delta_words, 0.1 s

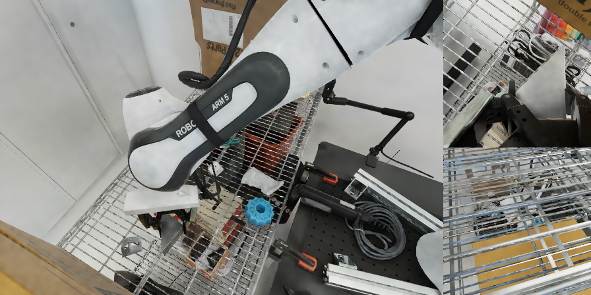R -118 580 195, 7 90 -44, -99 0 -16, 55. Camera 679, 0 78 62, 100 0 0

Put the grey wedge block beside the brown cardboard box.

R left 27 down 28 near 48 tipnear 1 cw 10 close 40
